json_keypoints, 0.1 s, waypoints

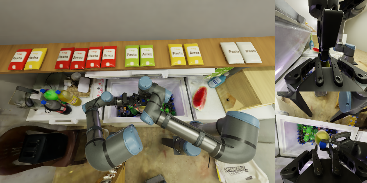R 336 78 802, 0 0 -100, -24 97 0, 47. L 331 76 785, 7 -100 -3, -100 -7 0, 30. Camera 64 91 1627, 38 4 -92, 6 -100 -2
{"right": {"points": [335.9, 77.7, 922.0, 344.2, 45.6, 802.0, 328.2, 110.2, 802.1]}, "left": {"points": [322.4, 195.8, 789.0, 306.5, 74.4, 785.2, 356.1, 78.1, 785.1]}}

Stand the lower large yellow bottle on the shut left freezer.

{"right": {"points": [340.6, 2.3, 958.0, 348.9, -30.6, 838.2, 332.7, 33.7, 837.8]}, "left": {"points": [321.2, 206.2, 791.6, 320.1, 85.8, 787.8, 340.4, 87.3, 787.8]}}
